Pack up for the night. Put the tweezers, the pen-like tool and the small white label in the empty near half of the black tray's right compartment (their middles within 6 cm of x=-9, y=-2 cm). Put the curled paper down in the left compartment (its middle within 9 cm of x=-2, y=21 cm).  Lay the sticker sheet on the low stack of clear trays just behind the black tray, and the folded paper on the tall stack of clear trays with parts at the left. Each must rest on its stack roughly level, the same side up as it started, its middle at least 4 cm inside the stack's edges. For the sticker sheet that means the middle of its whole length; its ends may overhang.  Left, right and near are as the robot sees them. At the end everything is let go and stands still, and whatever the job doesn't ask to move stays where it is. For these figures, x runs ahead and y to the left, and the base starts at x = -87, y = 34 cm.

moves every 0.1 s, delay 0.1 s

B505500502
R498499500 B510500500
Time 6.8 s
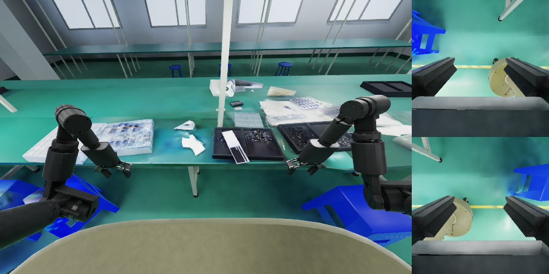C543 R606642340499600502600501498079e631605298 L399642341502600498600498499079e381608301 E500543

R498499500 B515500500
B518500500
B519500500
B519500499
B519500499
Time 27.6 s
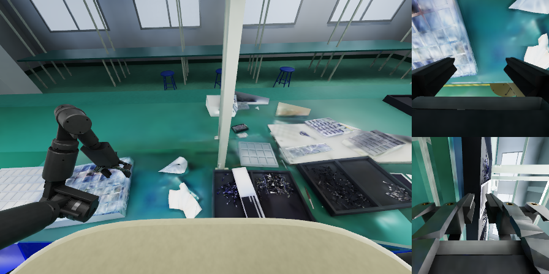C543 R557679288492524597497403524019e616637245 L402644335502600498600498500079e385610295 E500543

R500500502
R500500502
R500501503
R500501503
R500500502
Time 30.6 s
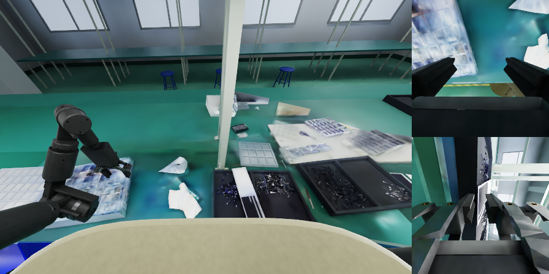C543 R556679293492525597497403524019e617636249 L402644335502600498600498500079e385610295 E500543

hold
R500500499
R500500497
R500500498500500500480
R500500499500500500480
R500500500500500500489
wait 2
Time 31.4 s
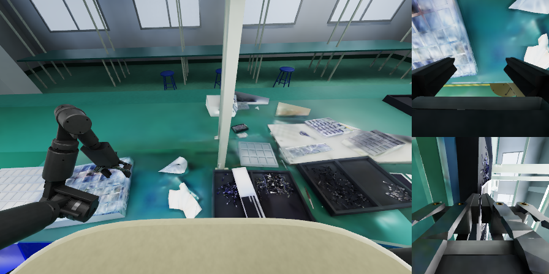C543 R556679293491525597497403524003e617636248 L402644335502600498600498500079e385610295 E500543

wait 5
R500486500504500500497
R500472500508500501497
R500456501513500501497
R500443501516500501497
R501456517511504502498
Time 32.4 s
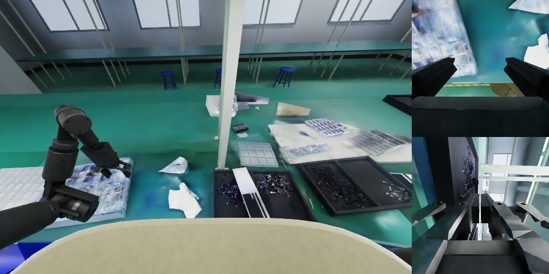C543 R557661293491506599497400506002e615636251 L402644335502600498600498500079e385610295 E500543

R501473533506508502498
R502486550502511501498
R503496561498514501498
R503499565497515500498
R503499564497515500498
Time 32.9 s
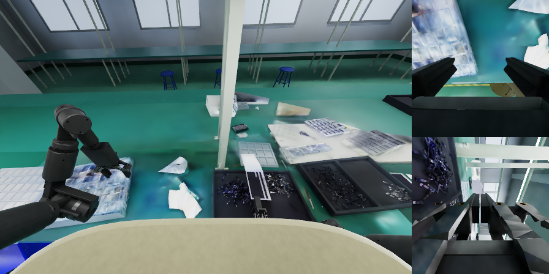C543 R558654320514504599500400504002e607634261 L402644335502600498600498500079e385610295 E500543

R504499564498515501498
R503499564498515501498
R503498563497515501498
R503498563497515501498
R503502560497514501498
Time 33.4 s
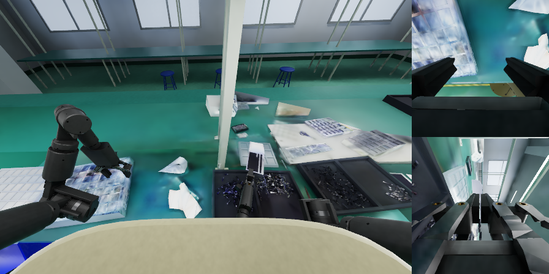C543 R560654356541509591503400509002e593627274 L402644335502600498600498500079e385610295 E500543

R504505556497514502498
R507516544493508504498
R509526534489501507498
R511530524490500507498
R511530515491500505498
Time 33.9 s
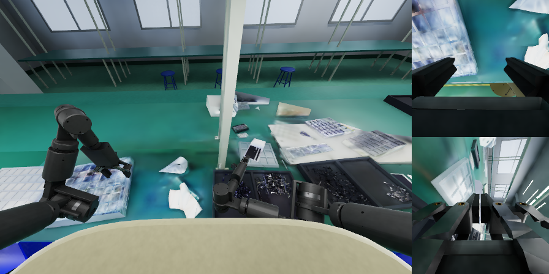C543 R564663378551525583512403521002e582620282 L402644335502600498600498500079e385610295 E500543

R505525508493500504498
R503520503496501503498
R500512501496500503514
R499505500494500503508
R500504500491500505512
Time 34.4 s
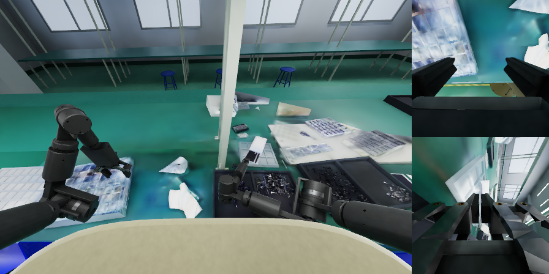C543 R566673380549537579518407533009e585619284 L402644335502600498600498500079e385610295 E500543

R500505499489500507506
R501506498485500510510
R500507498481500513507
R500506499485501511507
R500504499489501507500
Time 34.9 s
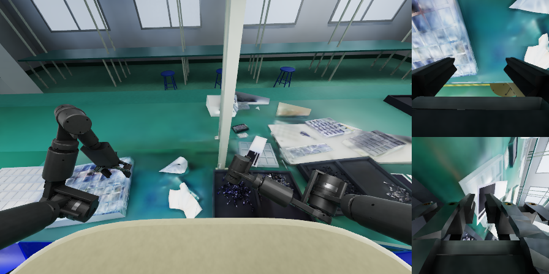C543 R566676380540565564534424556018e592617289 L402644335502600498600498500079e385610295 E500543

R500502499494500503500
hold
hold
hold
hold
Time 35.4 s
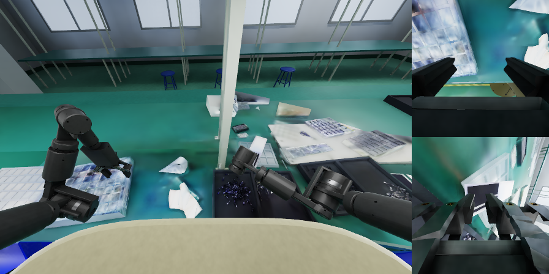C543 R565676379538570561536428560019e593615291 L402644335502600498600498500079e385610295 E500543

R495495492
R490490484
R493485484499501501500
R498481485499503502500
R521490494497510509500
R542500504494517515500
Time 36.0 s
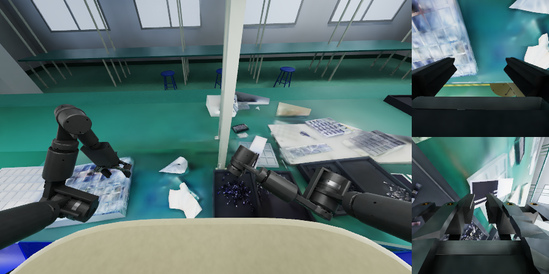C543 R565670372536574556545433560019e596615291 L402644335502600498600498500079e385610295 E500543

R556504508493521516500
R559505509492522518500
R561505510492522518500
R561505510492522518500
R560505510492522519500
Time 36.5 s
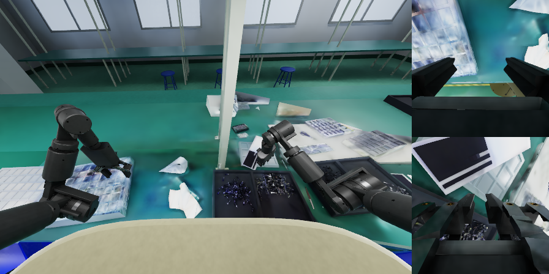C543 R597673377527592529584463540019e612611296 L402644335502600498600498500079e385610295 E500543

R560504510493523518500
R558505509493522518500
R556506510493522518500
R538515508495515512500
R520523505498507506500
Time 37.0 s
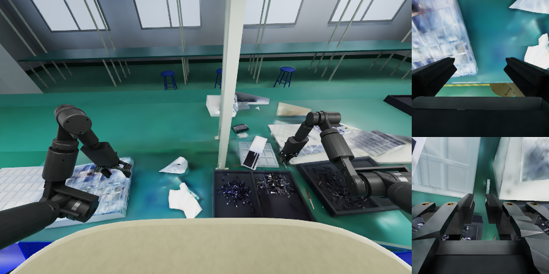C543 R625677381506599511599493509019e623602302 L402644335502600498600498500079e385610295 E500543

R508522501499503503500
R502517501
R500509501
hold
hold
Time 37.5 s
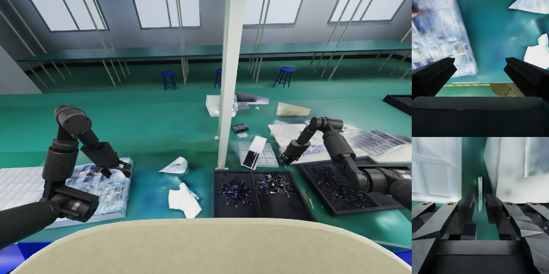C543 R628686382502600509600498505019e624599303 L402644335502600498600498500079e385610295 E500543

hold
R500501500
R500502501500499499500
R501502501
R500502501
R500502501
R500502501501499500500
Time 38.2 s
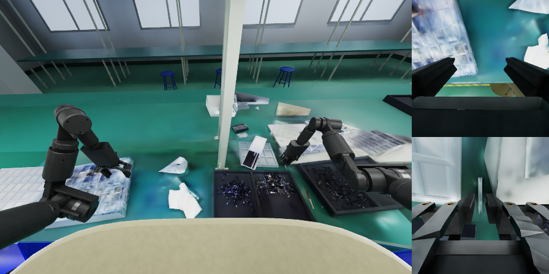C543 R628687382502600509600497505019e623599304 L402644335502600498600498500079e385610295 E500543

R500502501
R500502500
R500503500
R500503500
R500502500
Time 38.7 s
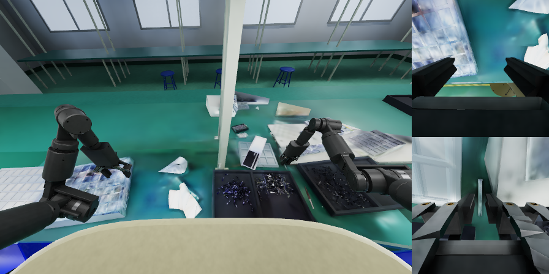C543 R629687383502599510600497506019e623600303 L402644335502600498600498500079e385610295 E500543

hold
R500502500
R500503500
hold
R500501500
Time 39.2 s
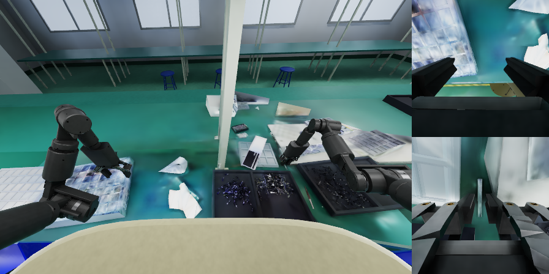C543 R629688383502599511600497506019e623600303 L402644335502600498600498500079e385610295 E500543

R500502500
R500502500
R500502500
R500502500
hold
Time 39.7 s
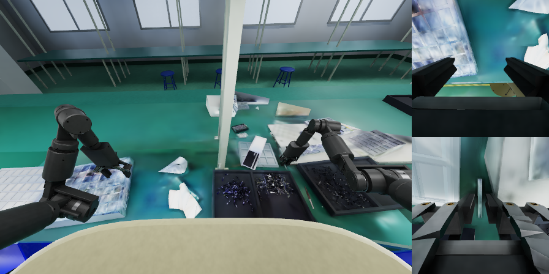C543 R629689383502599511600497506019e623600303 L402644335502600498600498500079e385610295 E500543

R500502500
R500503500
hold
R500501501
R500500500
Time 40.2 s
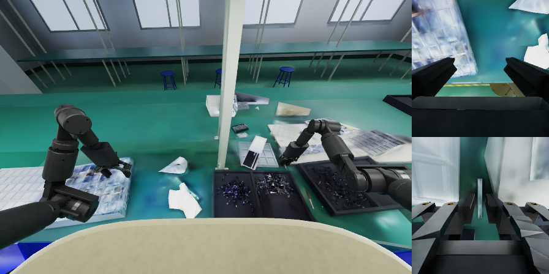C543 R629689383502599510600497507019e623599303 L402644335502600498600498500079e385610295 E500543

hold
hold
hold
hold
R500501500500500500480
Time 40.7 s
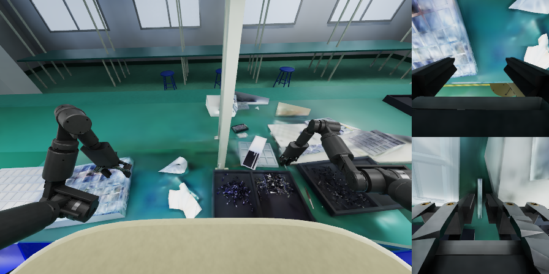C543 R629689383502599511600497507020e623599304 L402644335502600498600498500079e385610295 E500543

R500501500500500500480
R500500501500500500489
R501500500500500500494
R501500500500500499494
R501501500500500499494
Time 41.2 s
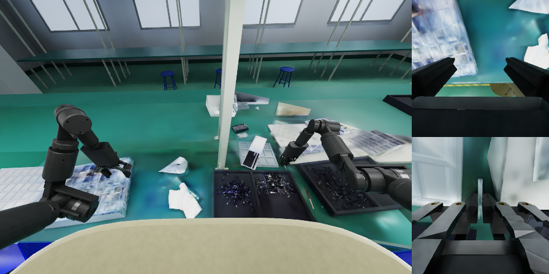C543 R628689383502599510600498506006e623599304 L402644335502600498600498500079e385610295 E500543

hold
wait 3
R500488498
R498476495
R492469485500499500494
R487465476500497500494
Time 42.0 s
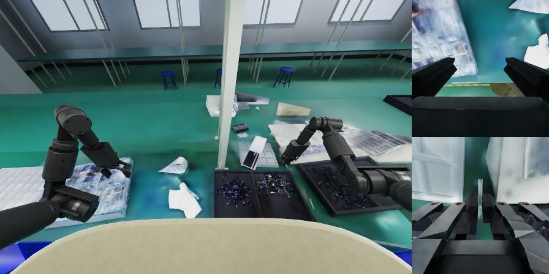C543 R626680380502599511600497507006e625603300 L402644335502600498600498500079e385610295 E500543

R479481460499495500494
R472496450500493500494
R470502445500492500494
R470502444499492500494
R469502444499492500494
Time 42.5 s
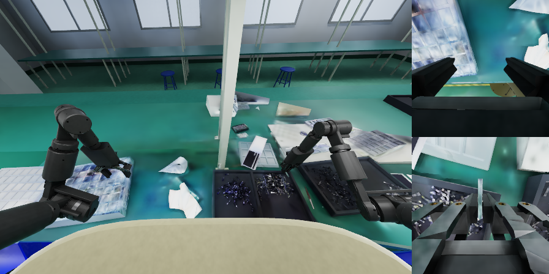C543 R612675355501599511598497519006e630617285 L402644335502600498600498500079e385610295 E500543

R469502445499492500494
R469502445499492500494
R469501445500492500494
R470502446500492500494
R471502448499492500494
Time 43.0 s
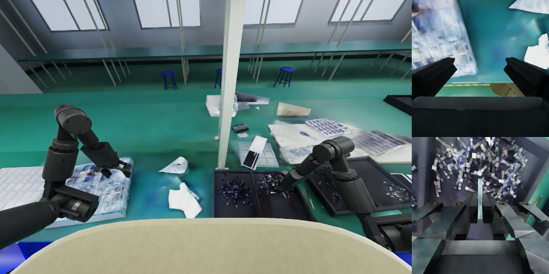C543 R595675326499599511595497532006e635622273 L402644335502600498600498500079e385610295 E500543

R480511462499494500494
R493520467498496499494e546457511
R498520486
R500520498
R500512499500500500514
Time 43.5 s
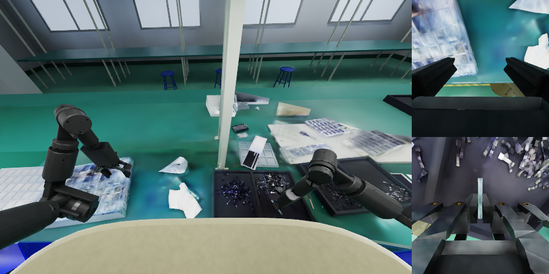C543 R589684314499599510593497538006e651611275 L402644335502600498600498500079e385610295 E500543

R500503498500500500513
R500500499500500500511
hold
hold
hold
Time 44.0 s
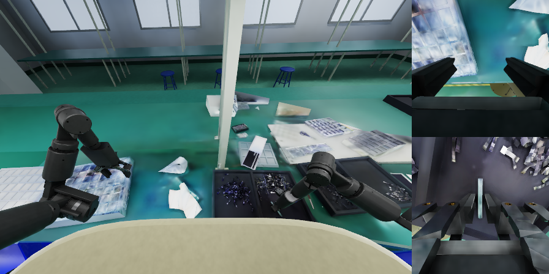C543 R589685314499600510593497538017e652610274 L402644335502600498600498500079e385610295 E500543

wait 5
R500489500
R500478500
R512478505500503500500
R525481509499507500500
R541490514498512500500
R552498518497516500500
